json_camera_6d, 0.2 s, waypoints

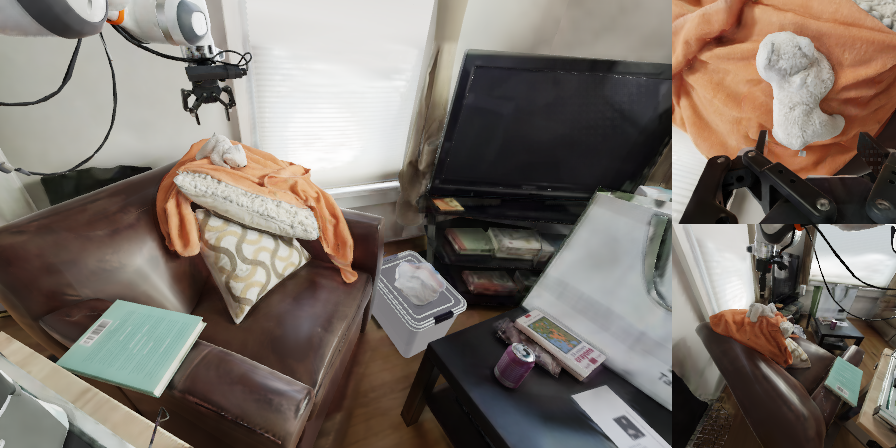R -396 -329 883, -6 77 63, -83 32 -47, 89. Camera 752, 5 -85 -52
{"arm": {"position": [-0.396, -0.329, 0.883], "rotation": [0.559, 0.552, -0.619, -0.827, 0.316, -0.466], "gripper": 0.089}}

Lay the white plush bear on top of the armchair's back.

{"arm": {"position": [-0.393, -0.298, 0.909], "rotation": [0.560, 0.551, -0.619, -0.827, 0.323, -0.460], "gripper": 0.089}}
